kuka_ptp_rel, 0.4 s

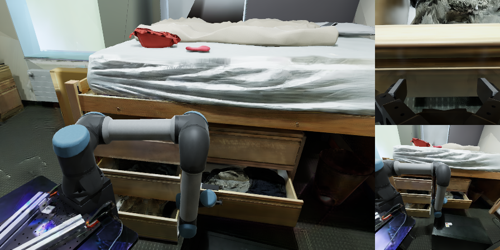R joints -240 -1 94 -191 -50 -79, 516 -305 417, 60 24 -77, 37 -93 0, 85. Camera -354 -686 1432, 75 46 -48, 52 -85 0

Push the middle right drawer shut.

PTP_REL {A1 2.60, A2 0.56, A3 -2.17, A4 -0.54, A5 -0.25, A6 3.35}
